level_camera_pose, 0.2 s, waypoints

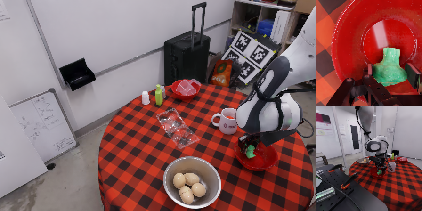R 347 715 574, 1 100 0, -90 1 -43, 55. Camera 750, -3 63 77, 100 4 0
R587679394501600500410501457055

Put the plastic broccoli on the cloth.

R587678393500600500410500457015
